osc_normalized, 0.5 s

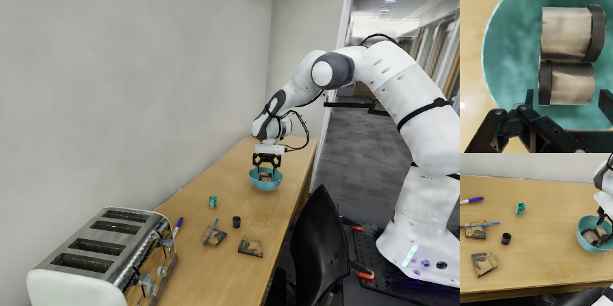R 537 -393 63, -1 -2 -100, 97 26 -2, 74. Camera 240 706 607, 39 -85 -37, -90 -43 2

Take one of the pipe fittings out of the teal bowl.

[-0.057, 0.023, -0.063, 0.006, 0.005, 0.002, 0.23]
